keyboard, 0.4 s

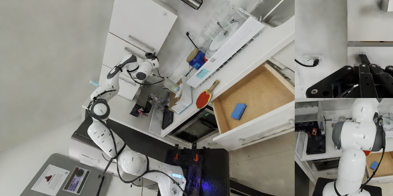R 37 50 1113, 52 9 85, 6 -100 7, 0. Camera 544, -30 15 94, 45 89 0

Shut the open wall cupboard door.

> d1
